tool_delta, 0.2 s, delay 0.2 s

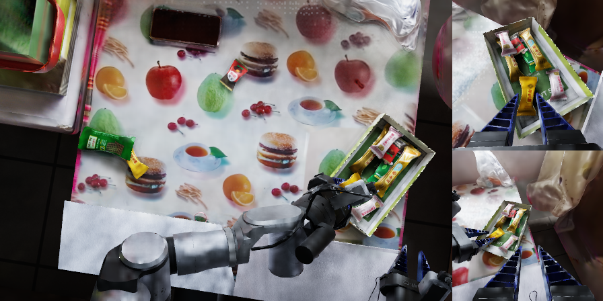R 382 940 -169, 29 59 76, 94 0 -35, 33. L 273 1047 -42, 62 72 31, 45 0 -89, 37. Camera 1084, 0 100 4, 100 0 0

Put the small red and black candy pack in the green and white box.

R500500500500500500501 L516497482500500500502
